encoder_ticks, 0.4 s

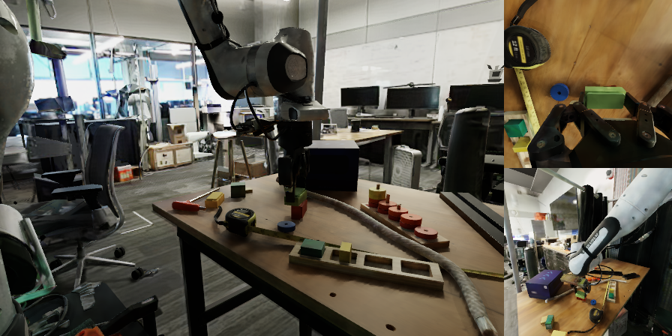R joints 26 20 -12 -121 5 141 78, 565 143 46, 0 0 -100, 92 39 0, 64. Camera 61 -304 257, 63 75 -21, 76 -65 -3
2349,2279,1909,675,2109,3654,2932,64

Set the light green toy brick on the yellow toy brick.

2376,2213,1925,666,2081,3599,2957,24
